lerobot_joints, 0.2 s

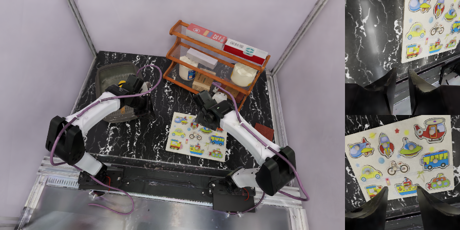R joints 36 78 65 -57 21 53, 248 -165 161, 48 -10 -87, -33 -94 -7, 42. L joints -27 89 69 -43 19 -32, 271 86 150, 23 -48 -84, -5 -87 49, 19. Camera -165 -34 975, 48 3 -88, 6 -100 1
{"right_j1.pos": 36.1, "right_j2.pos": 78.2, "right_j3.pos": 65.3, "right_j4.pos": -57.0, "right_j5.pos": 21.0, "right_j6.pos": 52.5, "right_grip.pos": 49, "left_j1.pos": -27.1, "left_j2.pos": 89.3, "left_j3.pos": 68.7, "left_j4.pos": -43.0, "left_j5.pos": 19.5, "left_j6.pos": -32.0, "left_grip.pos": 22}

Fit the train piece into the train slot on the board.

{"right_j1.pos": 18.3, "right_j2.pos": 72.4, "right_j3.pos": 63.6, "right_j4.pos": -48.0, "right_j5.pos": 8.4, "right_j6.pos": 17.7, "right_grip.pos": 56, "left_j1.pos": -12.5, "left_j2.pos": 64.6, "left_j3.pos": 49.8, "left_j4.pos": -25.6, "left_j5.pos": 35.3, "left_j6.pos": -22.9, "left_grip.pos": 47}
